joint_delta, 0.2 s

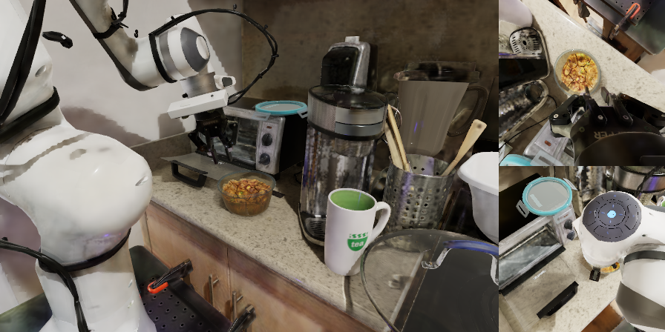R joints 12 -16 15 -149 -14 135 0, 398 153 132, 14 -20 -97, -55 80 -24, 34. Camera -73 -379 410, 68 62 -39, 67 -74 -1

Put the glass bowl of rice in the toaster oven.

R499501503458489541518499
